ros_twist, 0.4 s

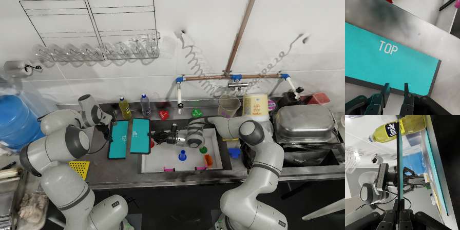R 519 131 97, 14 98 15, -23 18 -96, 6. L 519 383 66, -23 -21 -95, -90 -33 29, 29. Camera -122 16 1250, 56 -3 -83, -5 -100 0

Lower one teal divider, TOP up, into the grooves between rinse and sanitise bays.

right_twist: {linear: {x: 0.026, y: -0.073, z: 0.097}, angular: {x: 0.33, y: 0.38, z: 0.00}}
right_gripper: {position: 0.000}
left_twist: {linear: {x: -0.001, y: -0.047, z: 0.042}, angular: {x: -0.18, y: 0.30, z: 0.39}}
left_gripper: {position: 0.030}
